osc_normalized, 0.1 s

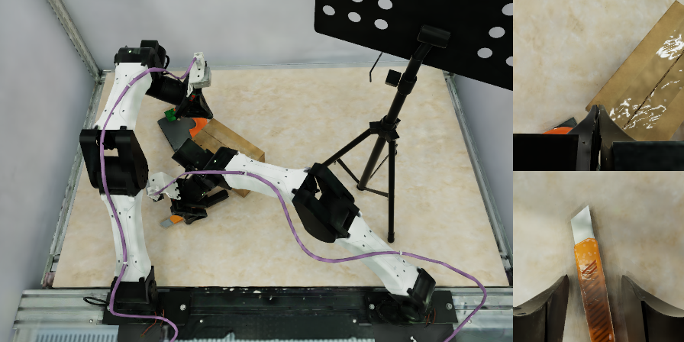R 239 237 19, -23 65 -72, 95 32 -2, 52. L 451 166 159, 1 -84 -54, -100 -2 1, 0. Camera -158 16 950, 48 3 -87, 0 -100 -3

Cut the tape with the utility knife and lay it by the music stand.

[0.002, 0.001, -0.002, 0.005, -0.002, 0.006, 0.73, 0.000, 0.000, 0.000, 0.000, 0.000, 0.000, 0.99]
